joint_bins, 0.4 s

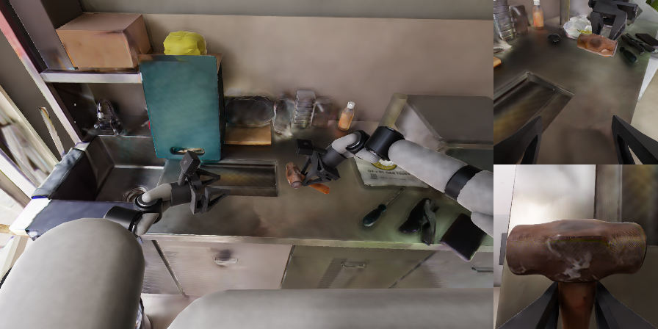R joints -31 39 -38 -87 -2 13 -67, 537 -115 119, -2 56 -83, 100 1 -2, 28. L joints 19 43 3 -120 25 9 -53, 480 124 161, 43 -87 -25, -88 -46 9, 59. Torso joints 720. Base. Camera 65 63 660, 70 -1 -71, -1 -100 1

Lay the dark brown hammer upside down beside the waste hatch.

142 133 137 112 155 120 134 0 108 113 111 157 122 107 103 171 128 128 128 128
